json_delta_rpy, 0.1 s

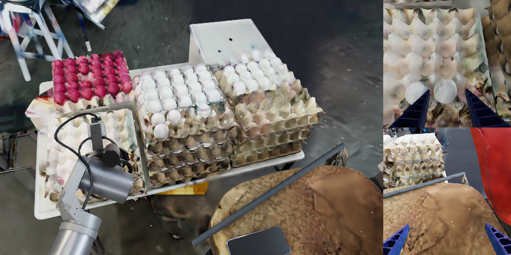R 334 -318 272, 92 26 -29, 26 -97 -3, 103. L 547 484 192, 65 27 -71, 38 -92 0, 51. Camera 126 224 953, 60 2 -80, 12 -99 6

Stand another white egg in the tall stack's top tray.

{"left": {"position": {"x": 0.2, "y": 0.3, "z": -5.5}, "rotation": {"roll": 0.0, "pitch": 0.2, "yaw": 0.0}}}
